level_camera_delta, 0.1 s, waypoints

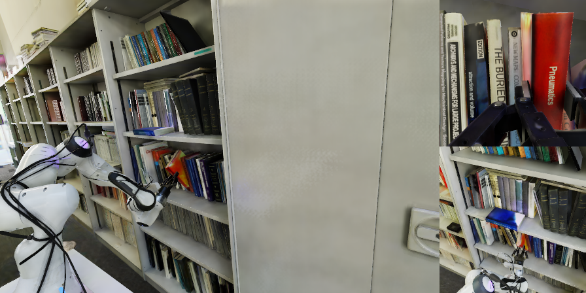R -313 427 1259, 40 -49 78, 79 -26 -56, 35. Camera 611, -2 21 98, 100 8 0

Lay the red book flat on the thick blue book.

R495503498487503510465
